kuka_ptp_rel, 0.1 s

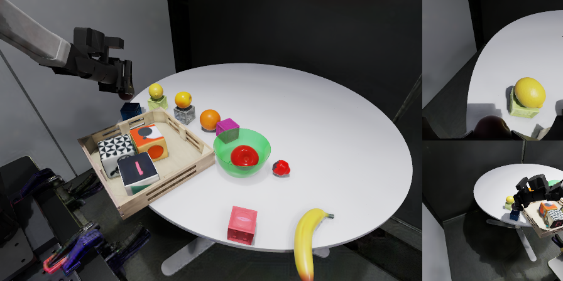R joints 30 110 60 16 -1 -1, 425 249 112, 71 44 -55, 52 -85 0, 49. Camera 126 -430 484, 55 52 -65, 68 -73 0

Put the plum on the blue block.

PTP_REL {A1 -0.01, A2 0.32, A3 0.08, A4 -0.33, A5 0.03, A6 -0.05}
GRIP(42.5)
